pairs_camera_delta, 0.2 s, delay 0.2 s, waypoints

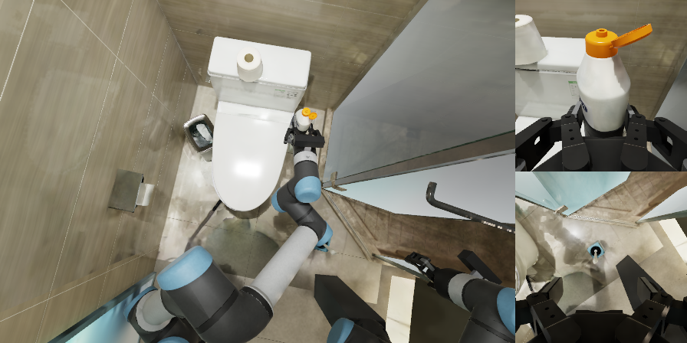R 468 288 712, 0 12 99, 66 74 -9, 85. L 161 -165 894, 5 -79 61, 100 6 0, 44. Camera 1642, 0 -12 -99

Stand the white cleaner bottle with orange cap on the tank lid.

L: position x=-13 y=-47 z=-54 rotation rx=+0.4 ry=+0.6 rz=-2.6 grip=-39
